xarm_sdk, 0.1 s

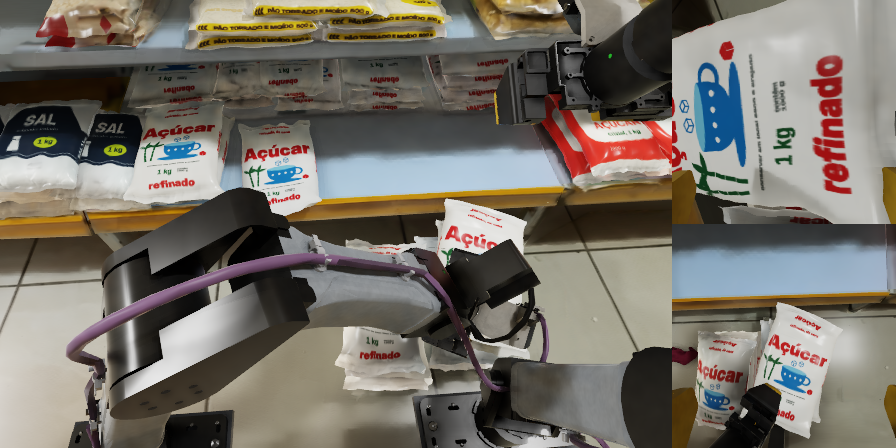R 271 -272 309, 46 1 -89, -1 -100 -1, 93. L 166 -225 28, 32 -46 -83, -79 35 -50, 90. Camera -49 -7 603, 54 -4 -84, -7 -100 1
right.set_servo_cartesian([271.3, -272.2, 308.5, -179.2, -27.4, -0.9])
right.set_gripper_position(850)
left.set_servo_cartesian([165.9, -225.4, 28.5, -149.0, -14.4, -122.5])
left.set_gripper_position(822)

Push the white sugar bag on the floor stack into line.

right.set_servo_cartesian([271.2, -272.2, 308.6, -179.2, -27.4, -0.9])
left.set_servo_cartesian([152.3, -213.7, 62.4, -149.8, -13.5, -121.7])
left.set_gripper_position(825)
